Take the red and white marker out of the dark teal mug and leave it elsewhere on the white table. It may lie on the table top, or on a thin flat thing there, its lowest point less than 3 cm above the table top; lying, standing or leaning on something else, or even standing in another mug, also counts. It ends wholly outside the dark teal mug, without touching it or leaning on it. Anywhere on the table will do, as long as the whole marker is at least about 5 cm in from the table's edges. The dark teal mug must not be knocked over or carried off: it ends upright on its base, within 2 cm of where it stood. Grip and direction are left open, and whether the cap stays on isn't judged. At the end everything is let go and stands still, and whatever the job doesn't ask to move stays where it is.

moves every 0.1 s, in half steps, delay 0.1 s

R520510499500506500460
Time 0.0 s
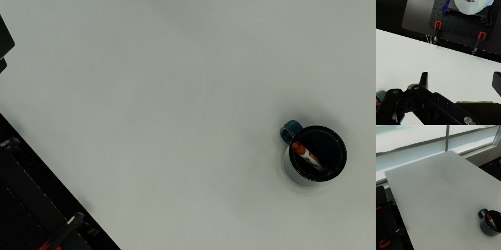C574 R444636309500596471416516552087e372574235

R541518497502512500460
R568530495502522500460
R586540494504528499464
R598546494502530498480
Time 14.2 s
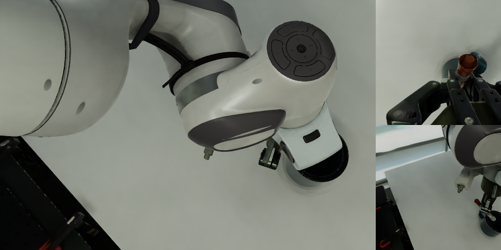C574 R539710302510599496535501594017e437581279

R385528482491500470490
R398522490495500479490
R405536497497500479490
R419544499498498477490
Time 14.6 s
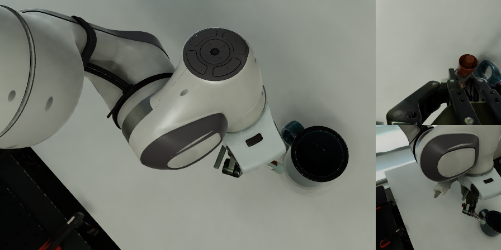C574 R529716299522597489535503594017e432578279

R427560500496500473490
R434554506499500480490
R442570509497500481490
R454582511495498479490
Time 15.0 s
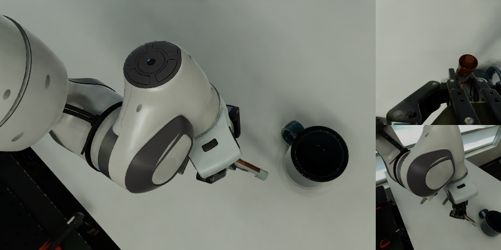C574 R523723297534593485536501593017e430580285

R460586508494498477490
R465592506491498478490
R469586501491498480490
R476574496493498481490
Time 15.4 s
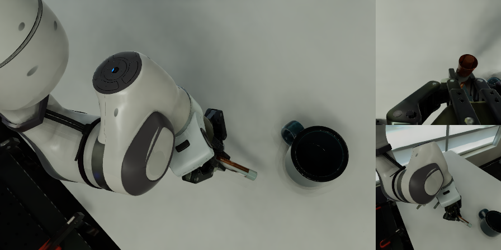C574 R519734299544588483535500594017e428591307

R483550493494500485490
R485534492498500489490
R487522494499502492490
R486514498503504494490
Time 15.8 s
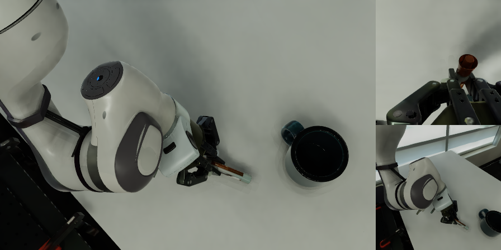C574 R519744298550584480534503594017e424608325

R482510497505504497490
R478512500505504497490
R474516500506504499490
R472518499506504499490
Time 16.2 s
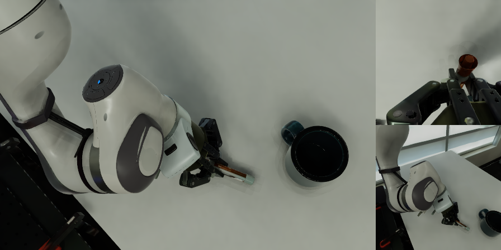C574 R520746298552583479534503594017e424613328

R474516500504504499490
R474510498504504499490
R476504498504504499490e489500504
R476500500506504501490e490494500
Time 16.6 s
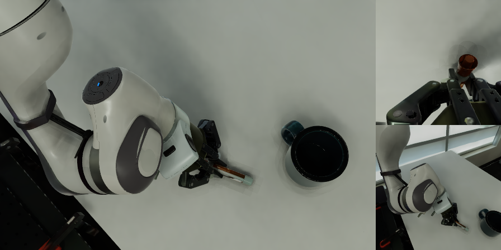C574 R520749298552583479534502594017e423616329

R474498500
R472496496
R473496494
R475496494
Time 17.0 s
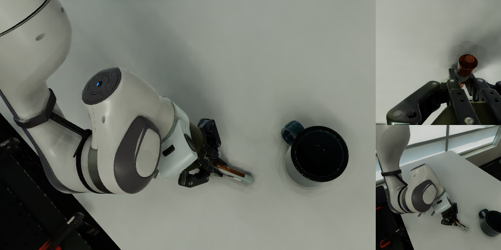C574 R519749299553583480535501594017e423617329

R479494495
R488492498
R494492501
R498494502
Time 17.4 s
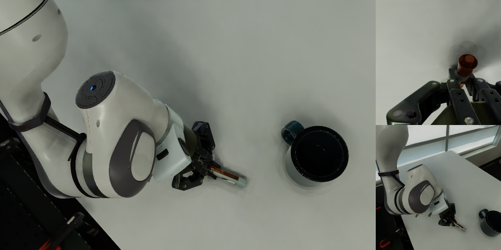C574 R517749298552583480535501594017e422616330

R500494502
R500496502
R500496502
hold
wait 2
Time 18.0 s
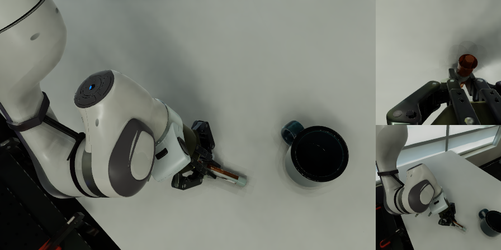C574 R517749298552583480535500594017e422616330

hold
hold
hold
R503502496
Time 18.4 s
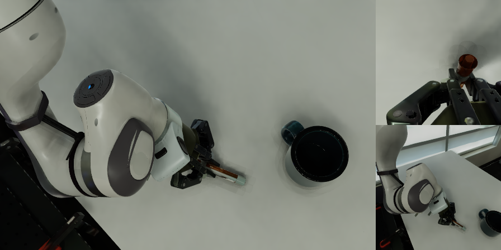C574 R516748298552583481535500594017e422615329

R503502496
R503502496
hold
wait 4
R501502504
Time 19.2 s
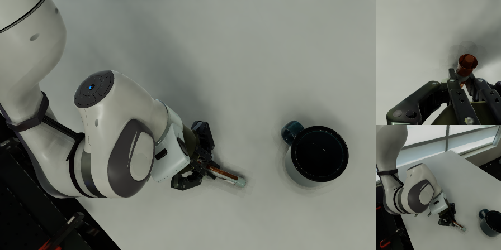C574 R516748297551583480536500593017e422615329

R501502504
R501502504
R501502504500500500540
R501502504500500500540
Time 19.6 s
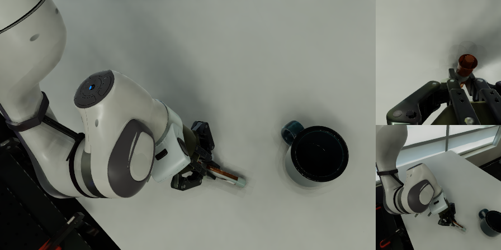C574 R516748297551583480535500594017e422615329

R501502504500500498540
R501502504500500500540
R502502502500500500540
R500502502500500500531
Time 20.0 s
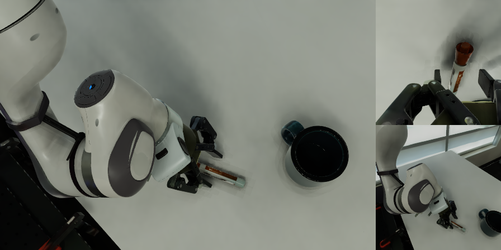C574 R517748298552583480535500594062e422615329

R500500500500500500518
R500500498500500500505
hold
hold
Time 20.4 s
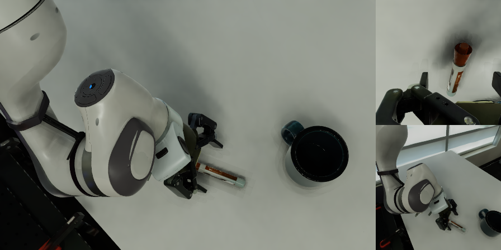C574 R517748298552583480535500594087e422615329

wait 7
R495482503
R489466504
R479430507
R468396509
R456382509
R444382511
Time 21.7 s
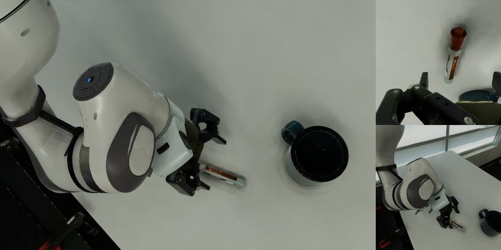C574 R518740299553582480534501594087e419609326

R442410509
R448434506
R461462504
R478480500
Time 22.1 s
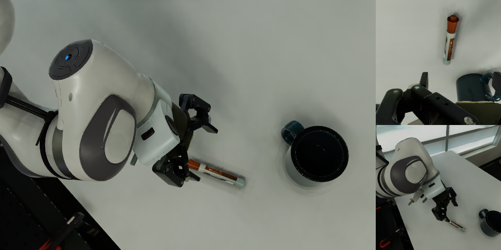C574 R512727300552583480535501594087e411594318

R488488500
R494490501
R496490501
R497490504
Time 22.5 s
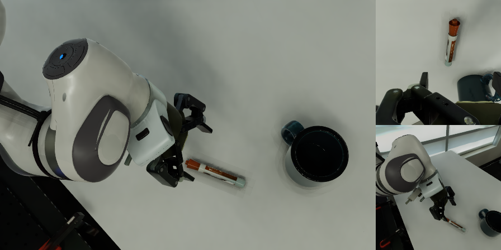C574 R510727300551584480535500594087e410591315

R497492504
R498494502
R498496502
hold
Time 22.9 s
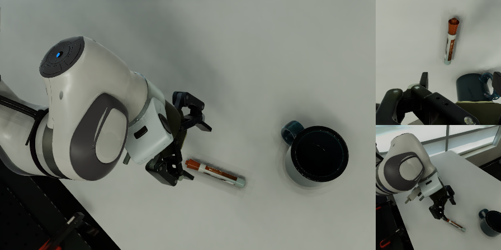C574 R510726300552583480534501594087e409591315

hold
hold
hold
hold
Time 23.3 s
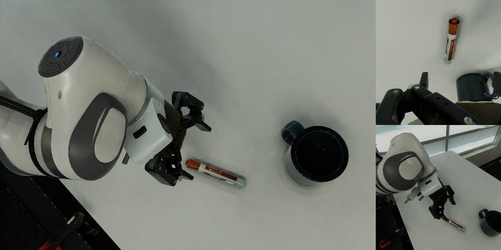C574 R510725300552583480534501594087e408591315

hold
hold
hold
hold
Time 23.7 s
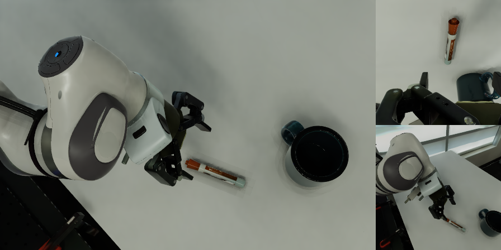C574 R510725300552583480535500594087e408591315

hold
hold
hold
hold
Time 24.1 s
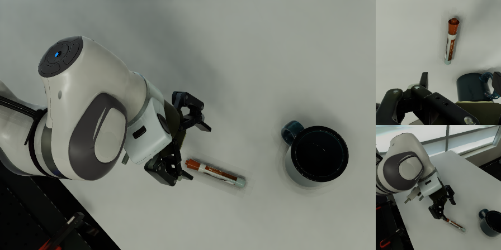C574 R510725300552583480535500594087e408591315

hold
hold
hold
hold
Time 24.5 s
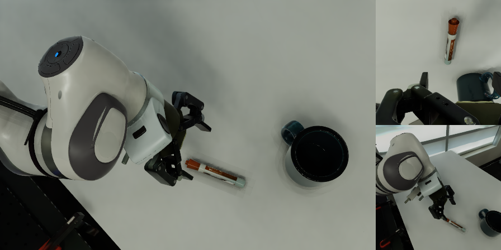C574 R510725300552583480535500594087e408591315

done
